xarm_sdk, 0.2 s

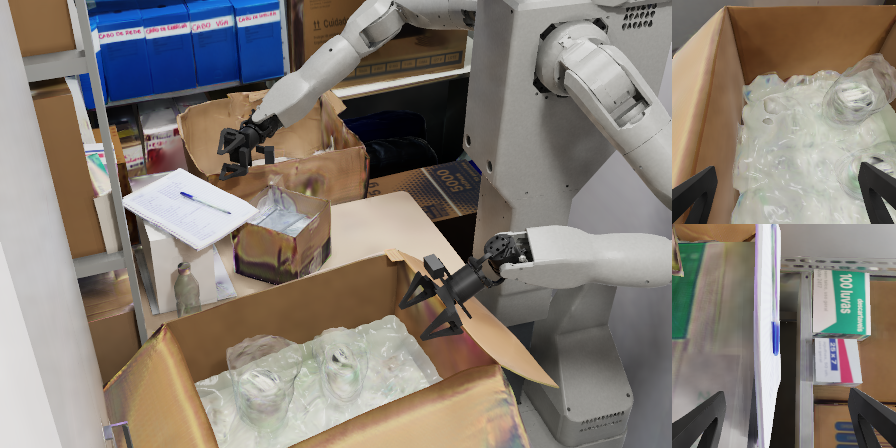R 693 -310 264, 65 76 -5, 3 5 100, 77. L 436 405 301, 86 8 -50, 9 -100 1, 89. Camera 905 1509 1391, -22 -78 -59, -96 27 0
right.set_servo_cartesian([692.8, -309.8, 264.3, 93.1, 0.6, 139.6])
right.set_gripper_position(724)
left.set_servo_cartesian([436.5, 405.0, 301.2, 179.4, -59.8, 5.8])
left.set_gripper_position(841)

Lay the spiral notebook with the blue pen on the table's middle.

right.set_servo_cartesian([690.7, -311.8, 259.3, 93.7, 0.0, 139.3])
right.set_gripper_position(735)
left.set_servo_cartesian([436.4, 404.8, 301.1, 179.3, -59.7, 5.8])
left.set_gripper_position(840)
